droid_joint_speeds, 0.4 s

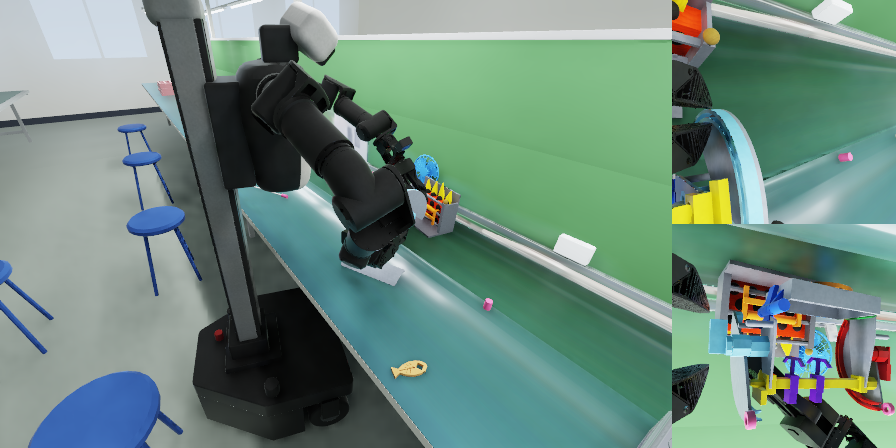R joints -48 -64 113 -112 34 30 -47, 392 -140 119, 78 63 -4, -1 8 100, 45. L joints 102 141 80 -101 52 22 -7, 492 -54 143, 31 -70 -64, -95 -18 -27, 11. Camera -78 -940 647, 23 83 -51, 96 -27 0

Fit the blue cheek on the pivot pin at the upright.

[0.00, 0.00, 0.00, 0.00, 0.00, 0.00, 0.00, 0.51, 0.01, 0.02, 0.02, 0.10, 0.06, -0.03, -0.11, 1.00]
